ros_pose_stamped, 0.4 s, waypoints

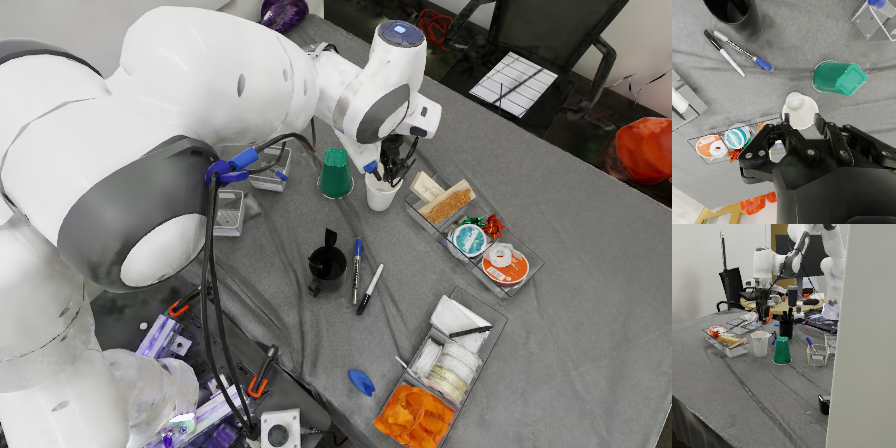R 632 -47 182, 3 0 -100, 43 90 1, 46. Camera 182 -291 894, 35 29 -89, 64 -77 0
pose: {position: {x: 0.6322, y: -0.0469, z: 0.1822}, orientation: {x: 0.220, y: 0.975, z: 0.001, w: 0.016}}
gripper: {position: 0.0464}

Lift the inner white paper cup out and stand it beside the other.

pose: {position: {x: 0.6476, y: -0.0424, z: 0.1539}, orientation: {x: 0.156, y: 0.988, z: -0.002, w: 0.001}}
gripper: {position: 0.0468}
